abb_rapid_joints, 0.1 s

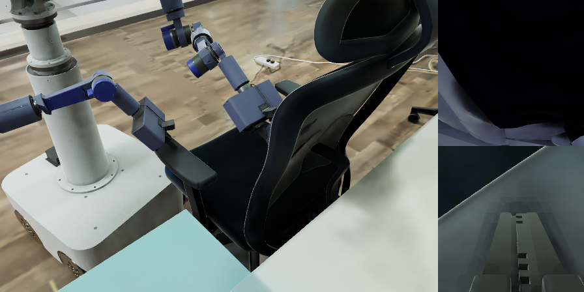R joints -38 88 30 -97 -5 64 19, 313 54 685, 42 40 -81, 69 -73 0, 0. L joints 19 96 -45 -78 20 55 -42, 616 132 803, 81 -17 -57, -21 -98 0, 43. Camera 906 -510 1353, -46 62 -64, 80 60 0
T_ROB_R: MoveAbsJ [-38.3,88.4,30.5,-97.3,-4.8,64.5,18.8], vmax, fine, tool0;
T_ROB_R: g_MoveTo 0.0;
T_ROB_L: MoveAbsJ [19.3,95.8,-45.3,-78.4,20.4,54.8,-41.9], vmax, fine, tool0;
T_ROB_L: g_MoveTo 42.9;

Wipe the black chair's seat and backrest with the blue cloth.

T_ROB_R: MoveAbsJ [-38.2,88.7,30.5,-97.1,-5.0,65.5,18.7], vmax, fine, tool0;
T_ROB_L: MoveAbsJ [19.5,96.4,-44.8,-77.6,21.0,54.7,-42.2], vmax, fine, tool0;
T_ROB_L: g_MoveTo 29.7;
